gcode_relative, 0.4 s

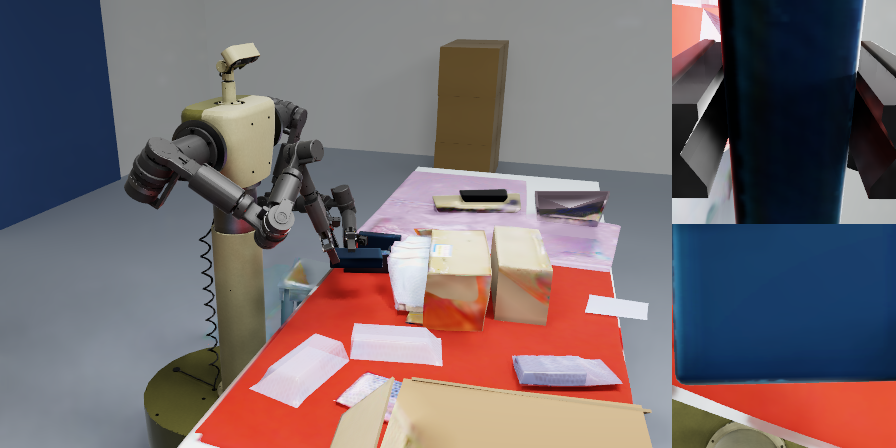R 340 -13 149, 32 19 -93, 35 -93 -7, 78. L 378 17 143, 35 -93 -7, 3 -7 100, 34. Camera 949 -1675 896, -32 88 -34, 94 34 0

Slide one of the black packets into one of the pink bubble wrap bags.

T1 G91 G1 X2.6 Y1.7 Z-9.9
T2 G91 G1 X0.0 Y0.0 Z0.0 A0.0 B0.0 C0.0 S0.0
